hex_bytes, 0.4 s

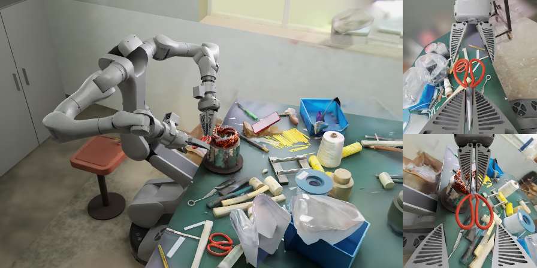R -22 974 1311, 59 68 43, 81 -46 -37, 110. L 30 961 1412, -1 64 -77, -81 45 38, 14. Camera 1226, 0 56 83, 100 0 0

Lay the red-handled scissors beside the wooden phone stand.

8008008008008008001107D97F27A0800800800FFF
